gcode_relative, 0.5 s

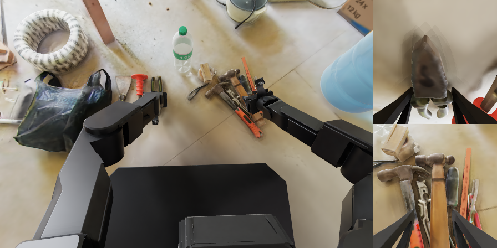R 480 -267 103, 63 26 -73, 39 -92 1, 53. L 504 138 17, 34 0 -94, 1 100 1, 51. Camera 156 42 951, 24 -4 -97, -4 -100 3

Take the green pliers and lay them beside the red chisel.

T1 G91 G1 X3.0 Y-7.5 Z-14.7 A0.4 B-1.1 C0.8 S54.1
T2 G91 G1 X0.4 Y-0.1 Z-2.0 A0.0 B0.0 C0.0 S10.9
